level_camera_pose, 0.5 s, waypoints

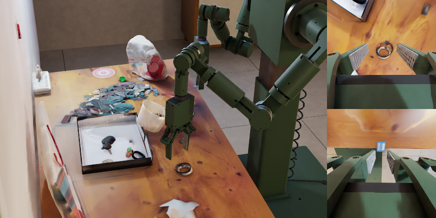R 162 1095 2045, 0 100 0, -23 0 97, 30. L 46 1041 1451, -4 100 1, 72 2 70, 70. Camera 1106, 0 51 86, 100 0 0
R541774761500600500477500597030 L512760613496600501572502570070

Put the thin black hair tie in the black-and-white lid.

R540774761500600500477500597031 L517763611499600500577500564074
